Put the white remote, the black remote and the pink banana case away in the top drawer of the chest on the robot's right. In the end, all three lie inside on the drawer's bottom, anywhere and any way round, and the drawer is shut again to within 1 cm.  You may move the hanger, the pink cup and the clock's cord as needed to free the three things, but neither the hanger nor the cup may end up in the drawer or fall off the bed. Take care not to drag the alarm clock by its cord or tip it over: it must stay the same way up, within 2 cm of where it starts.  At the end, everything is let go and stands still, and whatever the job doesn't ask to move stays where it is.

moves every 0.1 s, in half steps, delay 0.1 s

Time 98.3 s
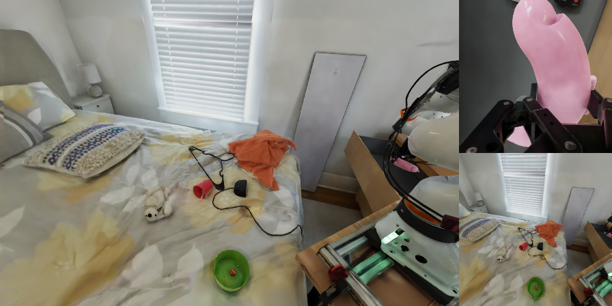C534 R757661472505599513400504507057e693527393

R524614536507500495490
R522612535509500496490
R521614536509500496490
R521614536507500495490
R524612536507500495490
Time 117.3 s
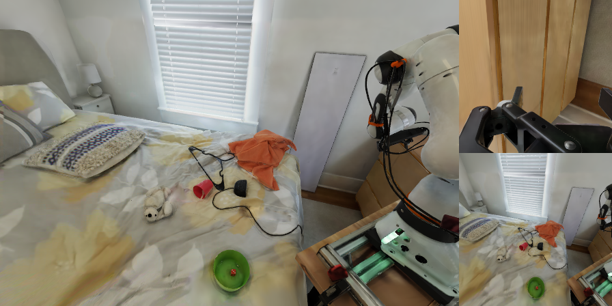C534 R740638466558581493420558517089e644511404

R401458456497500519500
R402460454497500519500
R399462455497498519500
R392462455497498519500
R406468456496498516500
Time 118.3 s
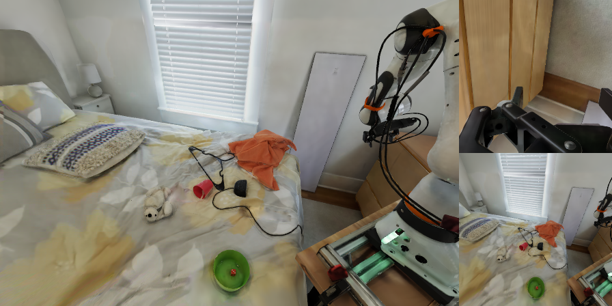C534 R709626463545589498412545514089e638491388

R403478448500502513500
R394480447499500515500
R409484449498502512500
R408484448498502512500
R404484446498502512500
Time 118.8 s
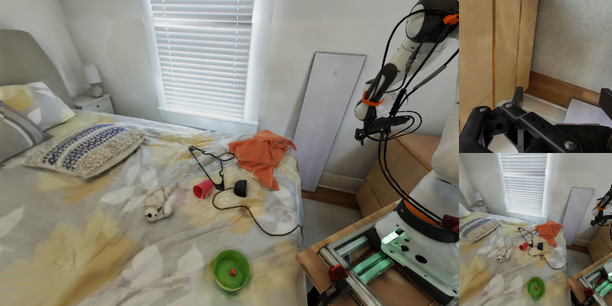C534 R694622461539592501409539512089e636485380

R396486444498500512500
R410488447498502512500
R409488446498502512500
R407488445497502514500
R398488445497500514500
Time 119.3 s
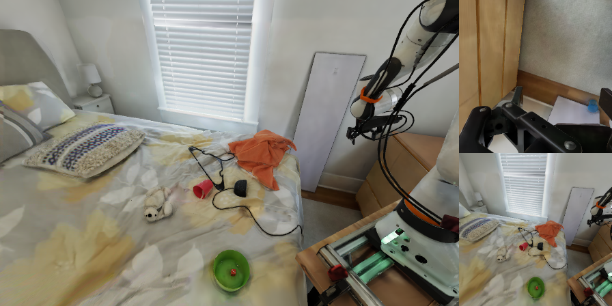C534 R679620458535594502407534510089e636481373

R413490446496500512500
R411490445496500512500
R407490445496500512500
R399490443498500512500
R415492447496502512500
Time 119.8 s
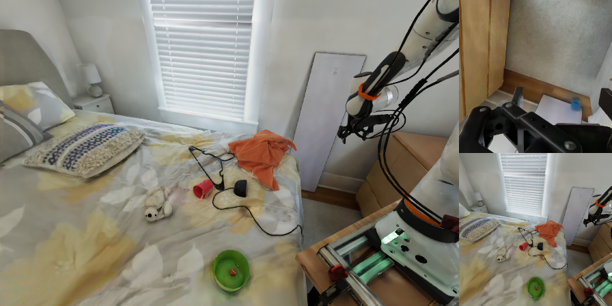C534 R663619455529595504405529507089e637478367

R416492445496502512500
R414492444496502512500
R404492441496500512500
R419494445496502512500
R415494443496502512500
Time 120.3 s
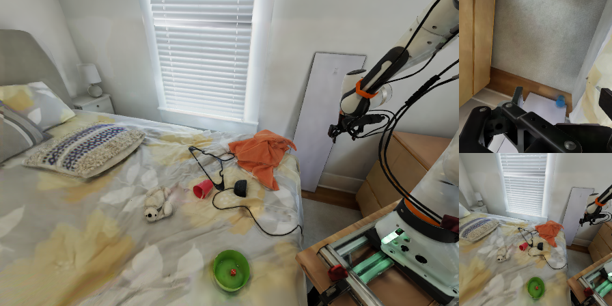C534 R648617452524597506403524505089e637475362

R413494442496502512500
R404494439495502513500
R420496441493502512500
R419498440493502512500
R417498439493502512500
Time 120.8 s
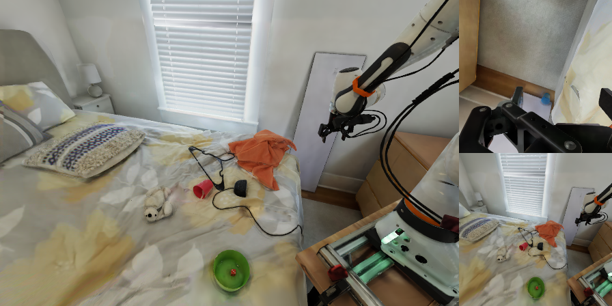C534 R633615449520598508402519502089e637474358

R406498438493502512500
R420500441494502511500
R420500438494502511500
R420500438494502511500
R410500435493502512500
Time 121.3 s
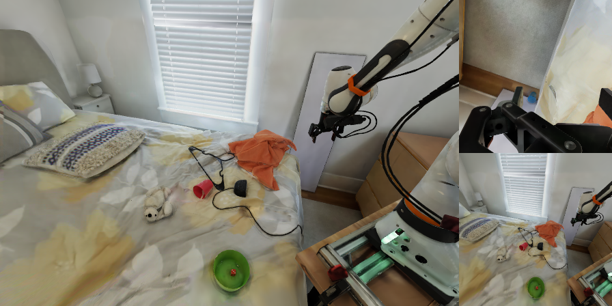C534 R618614445515598510401515499089e636473355

R427502442493502510500
R425502441494502511500
R423504440494502511500
R413502437493502512500
R428504443494502511500
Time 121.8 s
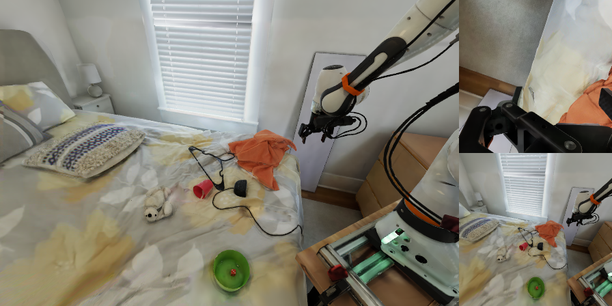C534 R603613441510599510401510497089e635473353

R427504442494502511494
R423504445496502512494
R414504444496502512495
R429506450497502510500
R429506450497502510500
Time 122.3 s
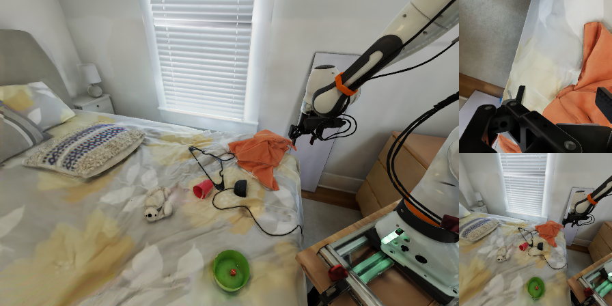C534 R588613435505599510400505494083e632473352

R424508452497502510500
R416510450497502510500
R431510456496502507500
R428514457496502507496
R425516457496502507500
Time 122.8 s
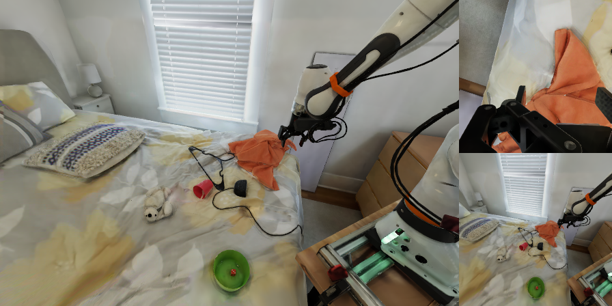C534 R573612429499599511400500491082e630473351

R415520456496502507500
R431520460494504506500
R429522459494502506500
R426522460496502507500
R416522457496502507500
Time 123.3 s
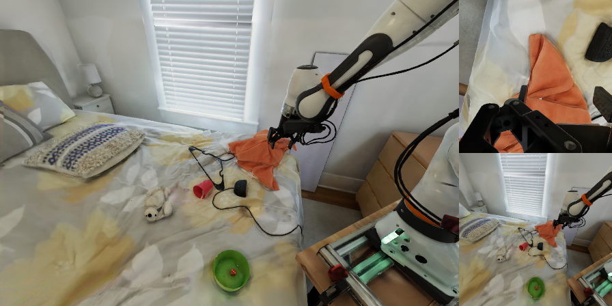C534 R559611424495599511401496488078e626474351

R431522460495502504500
R429522459495502504494
R424524459495502504494
R417524455496502507495
R433524459495504504500
